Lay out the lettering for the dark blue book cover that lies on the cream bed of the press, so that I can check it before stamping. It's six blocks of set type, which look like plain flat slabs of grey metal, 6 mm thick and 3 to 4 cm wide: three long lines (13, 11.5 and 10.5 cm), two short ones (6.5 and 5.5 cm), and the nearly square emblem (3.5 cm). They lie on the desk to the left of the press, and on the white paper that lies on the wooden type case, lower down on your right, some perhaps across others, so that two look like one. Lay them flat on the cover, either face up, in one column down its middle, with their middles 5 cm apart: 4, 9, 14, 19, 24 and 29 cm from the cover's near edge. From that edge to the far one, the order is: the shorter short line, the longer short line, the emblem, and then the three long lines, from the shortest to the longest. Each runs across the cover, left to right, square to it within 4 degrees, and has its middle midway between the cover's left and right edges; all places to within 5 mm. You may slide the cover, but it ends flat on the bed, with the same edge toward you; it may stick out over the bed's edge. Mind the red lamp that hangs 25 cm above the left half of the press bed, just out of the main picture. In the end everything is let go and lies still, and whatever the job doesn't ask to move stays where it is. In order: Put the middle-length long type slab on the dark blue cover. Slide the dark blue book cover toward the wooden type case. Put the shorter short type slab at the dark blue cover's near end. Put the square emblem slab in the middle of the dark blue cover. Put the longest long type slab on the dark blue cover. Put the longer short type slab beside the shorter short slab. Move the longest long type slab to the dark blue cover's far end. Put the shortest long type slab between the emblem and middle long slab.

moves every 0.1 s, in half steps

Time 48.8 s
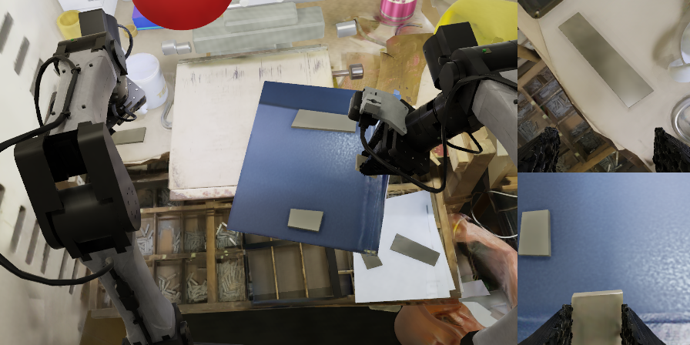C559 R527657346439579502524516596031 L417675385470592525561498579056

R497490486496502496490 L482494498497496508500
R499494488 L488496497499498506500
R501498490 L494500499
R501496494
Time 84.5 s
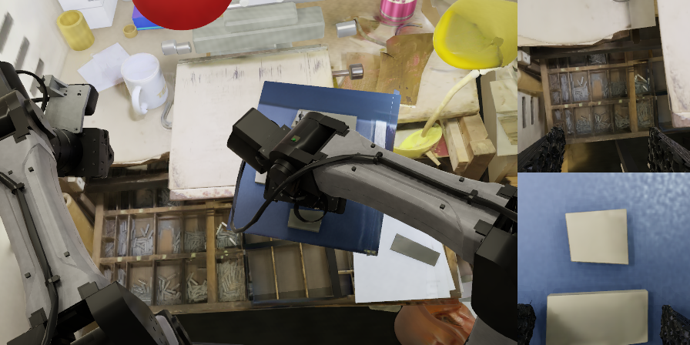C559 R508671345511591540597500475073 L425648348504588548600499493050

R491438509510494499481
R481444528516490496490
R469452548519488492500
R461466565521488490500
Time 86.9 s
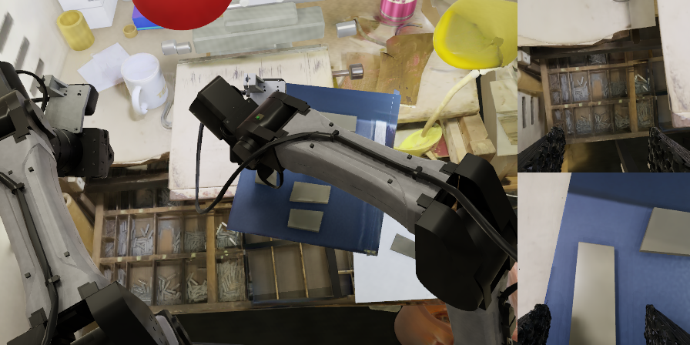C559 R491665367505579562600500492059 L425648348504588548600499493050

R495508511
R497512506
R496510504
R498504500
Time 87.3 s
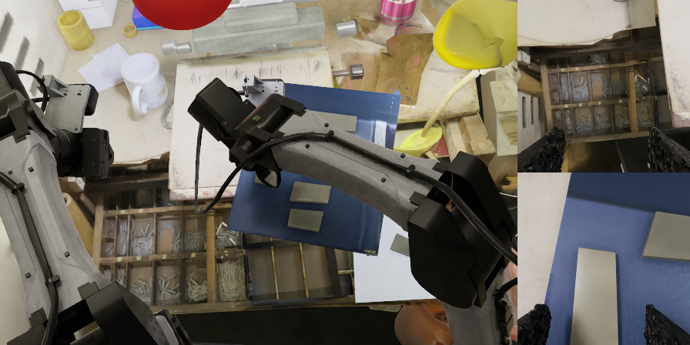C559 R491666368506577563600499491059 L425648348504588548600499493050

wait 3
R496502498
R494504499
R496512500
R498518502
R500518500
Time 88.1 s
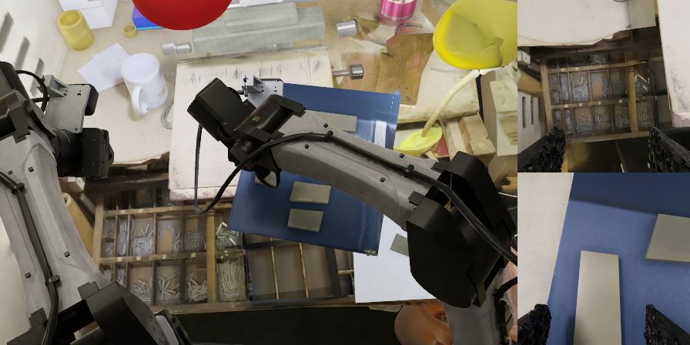C559 R491667368506577564600500491059 L425648348504588548600499493050

R500522498
R500522498
R500522500
R502524498
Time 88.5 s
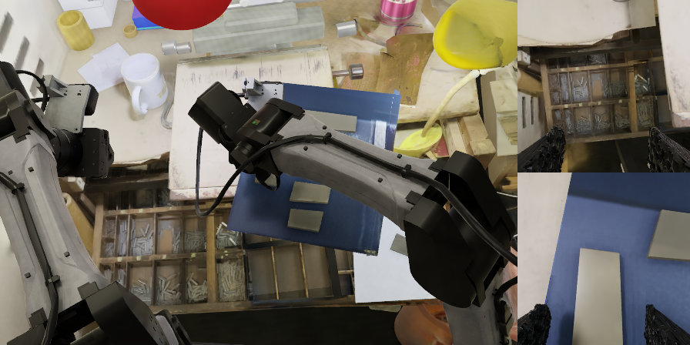C559 R491668369506577564600500491059 L425648348504588548600499493050

R502522498
R502520498
R502518500
R502518498
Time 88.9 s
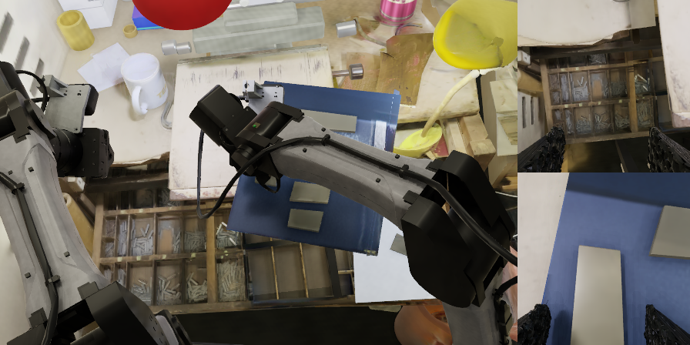C559 R491670369506577564600500491059 L425648348504588548600499493050

R502516498
R502514498
R502512498
R502512498
R502512498
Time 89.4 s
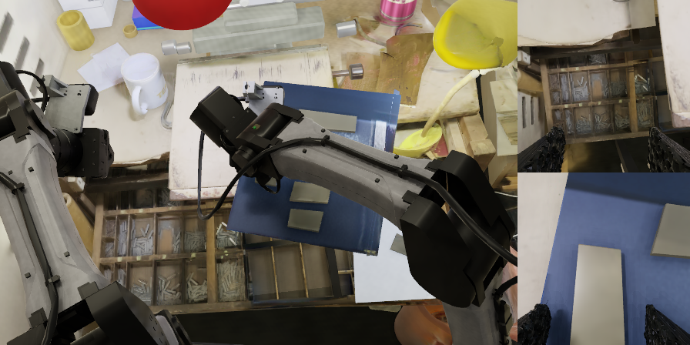C559 R491670369506577564600500491059 L425648348504588548600499493050

R502510498
R502508498
R500504498
hold
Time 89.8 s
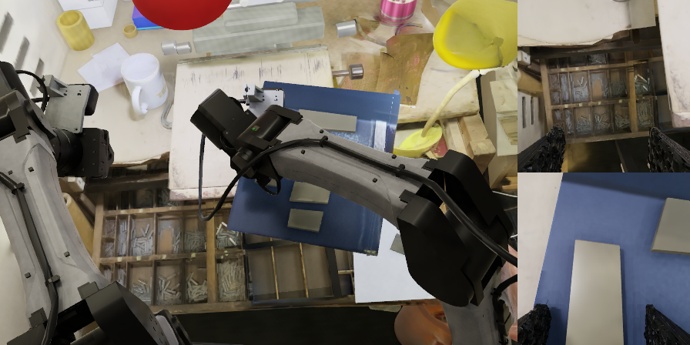C559 R491672368506577563600499491059 L425648348504588548600499493050

hold
hold
R500500500498500502460
R500502500498500500460
R500500500498500500462
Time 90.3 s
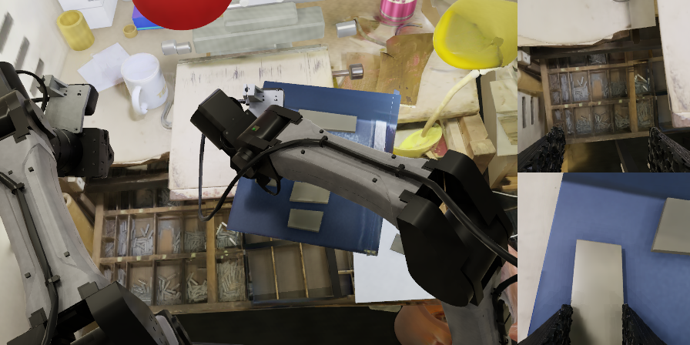C559 R491672368506577563600499491032 L425648348504588548600499493050

R498500498498500500470
R498500498498500500470
R498500498498500500470
R498490498
R500478500
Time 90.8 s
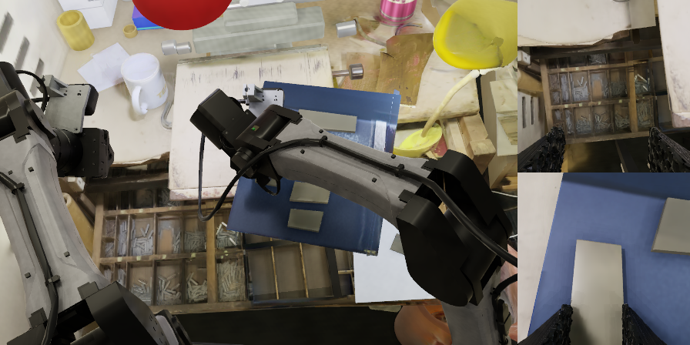C559 R491672368507577563600498491032 L425648348504588548600499493050

R500460498498498502490
R500442498500496502490
R502438500500480502490
R506440503500464502490
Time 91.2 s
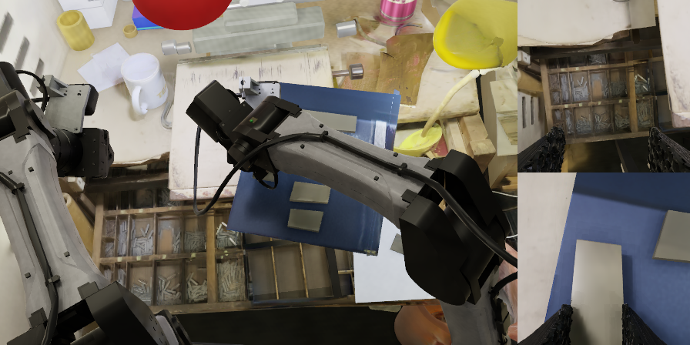C559 R490669369505578562600498495032 L425648348504588548600499493050

R519446512500450502490
R529438523503444506490
R528434533507440509490
R518438538509436511490
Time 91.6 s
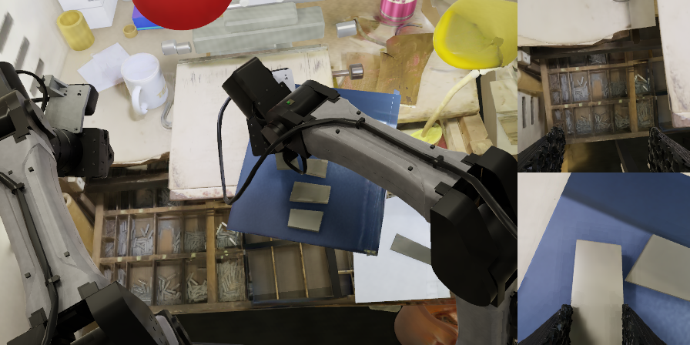C559 R496668372496582557599496513032 L425648348504588548600499493050

R512450537511432511490
R510456535511430513490
R510454533511428513490
R510446533514428515490
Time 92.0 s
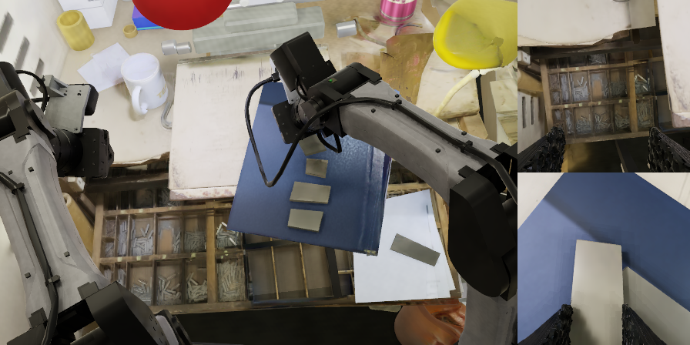C559 R504669379478584550591499542032 L425648348504588548600499493050

R506442534516428514490
R504440534516428514490
R502440536516426514490
R504452536513426513490
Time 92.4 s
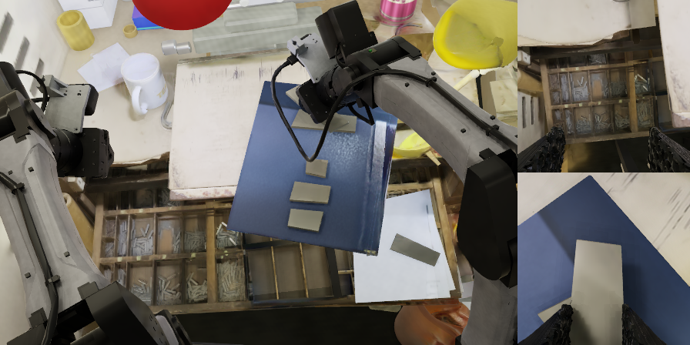C559 R509664387461581544576501565032 L425648348504588548600499493050

R509474525507426509490
R510486517503426508490
R507490507501426508490
R502490500501428508490
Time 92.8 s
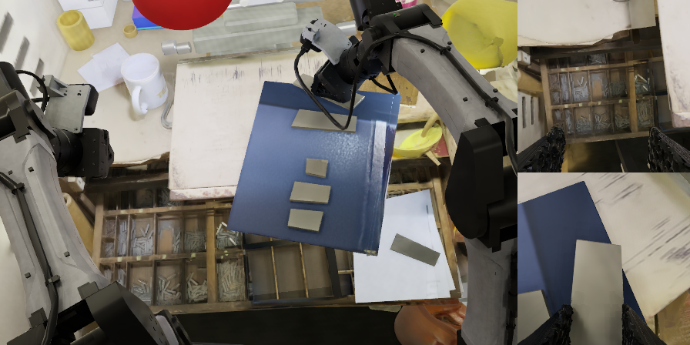C559 R514665395450581531554501584032 L425648348504588548600499493050

R494488485501444508490
R489494477499446510490
R489496473499446510490
R490492481499454512490
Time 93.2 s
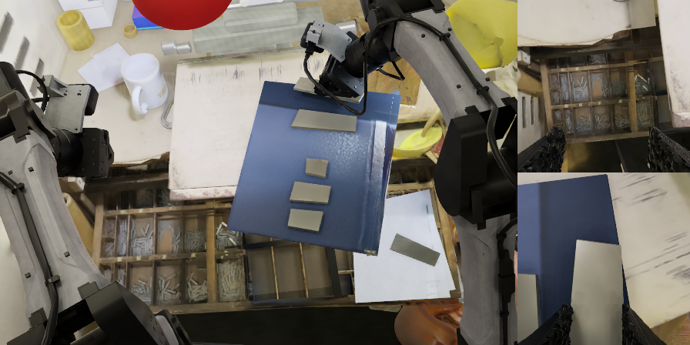C559 R514667396444581519533501594032 L425648348504588548600499493050

R493496477499466510490
R493496473497476510490
R487492475497480510490
R488496481499484512490
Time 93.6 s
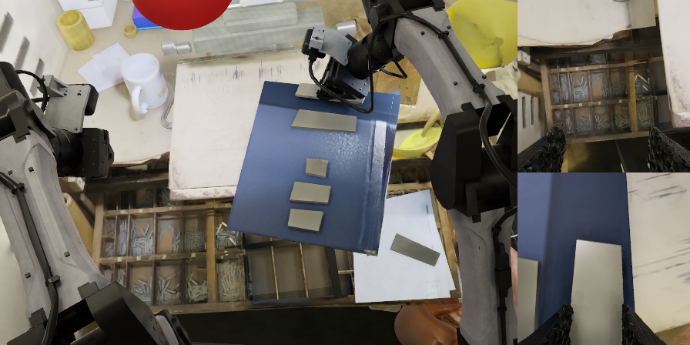C559 R514670395443581513524501597032 L425648348504588548600499493050

R488498485497486512490
R489494487497490512490
R491494487497492512490
R491492487497492510490
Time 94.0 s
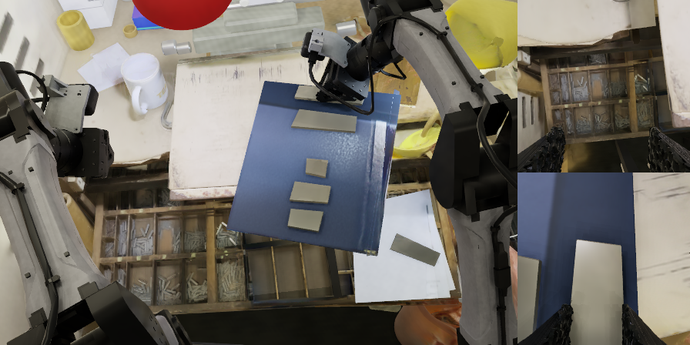C559 R514671394442581512522501598032 L425648348504588548600499493050

R491490487497494510490
R491490487495494511490
R491490487497494510490
R493490489497494510490
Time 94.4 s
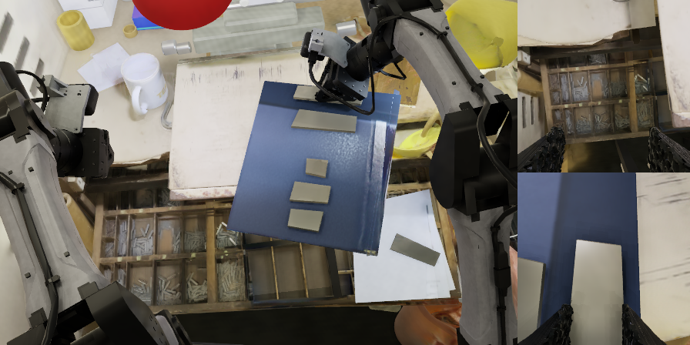C559 R513670394440579511520501598032 L425648348504588548600499493050

R495492490497496508490
R497496492
R499498494
R500500496
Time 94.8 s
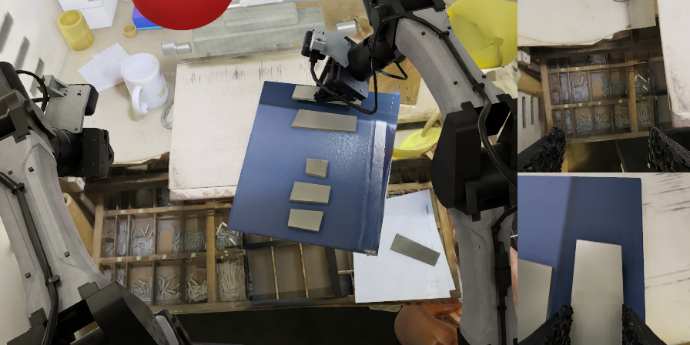C559 R513669393438578510518503598032 L425648348504588548600499493050

hold
hold
hold
R502506496
R503510494
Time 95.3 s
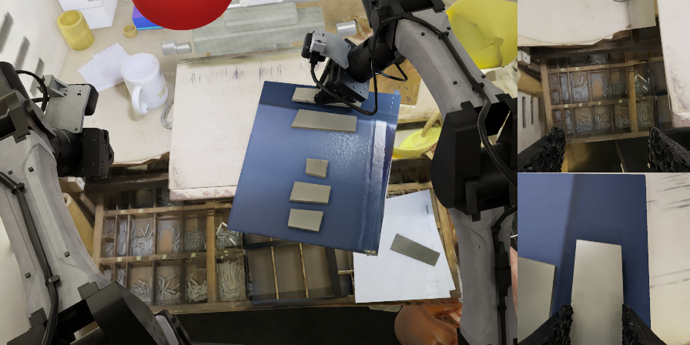C559 R513671392438578508518505598032 L425648348504588548600499493050

R504508496
R502494504506500499490
R502494504508502495490
R502494504508502495490
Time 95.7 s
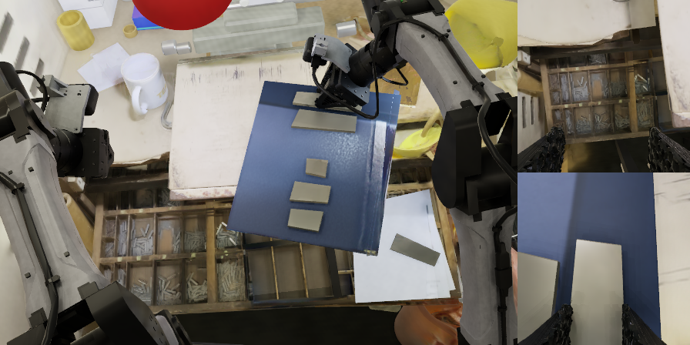C559 R513672392436577507518506598032 L425648348504588548600499493050

R502494504506502495490
R502494504506502495490
R502494504506502495490
R502494504506502495490
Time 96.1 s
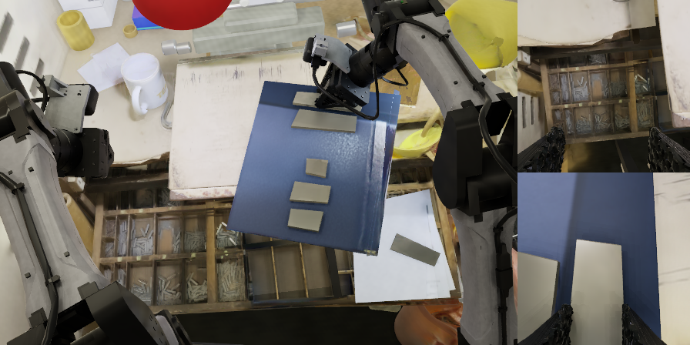C559 R513672392436577507518506598032 L425648348504588548600499493050

R502494504504502496490
R504494504504502496490
R504494504
R504494504
